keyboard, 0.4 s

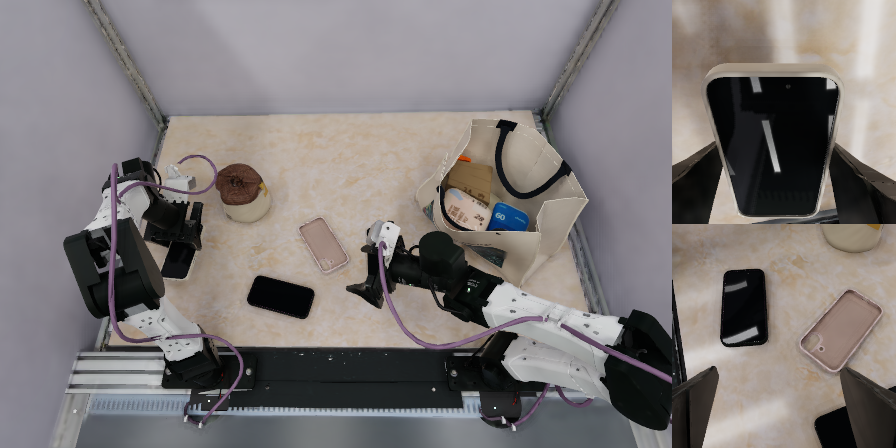R 17 783 339, -91 26 33, 34 1 94, 86. L -398 886 456, 14 97 21, 98 -11 -15, 75. Camera 955, -3 87 49, 100 4 0

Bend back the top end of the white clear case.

R> x1 L> a12 f20 w4 k2 q4 j1 x16
